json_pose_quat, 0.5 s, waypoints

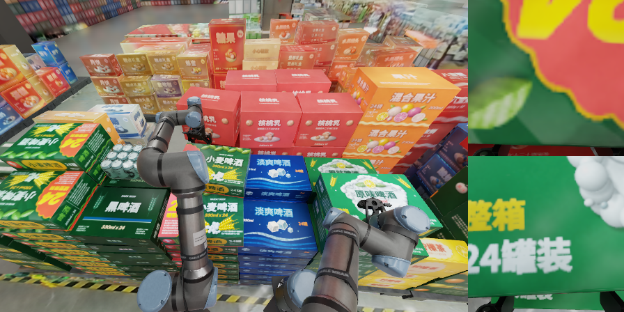R 208 -527 1066, 29 -3 -96, -11 -99 0, 87. L 762 195 1070, -9 1 -100, 16 99 0, 87. Camera -120 -32 1865, 71 2 -71, -1 -100 -3
{"right": {"position": [0.208, -0.527, 1.066], "rotation": [0.007, 0.988, -0.052, 0.145], "gripper": 0.087}, "left": {"position": [0.762, 0.195, 1.070], "rotation": [0.045, -0.081, -0.996, -0.003], "gripper": 0.087}}

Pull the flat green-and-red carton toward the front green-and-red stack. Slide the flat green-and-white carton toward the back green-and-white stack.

{"right": {"position": [0.224, -0.523, 1.082], "rotation": [0.007, 0.987, -0.052, 0.151]}, "left": {"position": [0.746, 0.203, 1.078], "rotation": [0.045, -0.067, -0.997, -0.001]}}
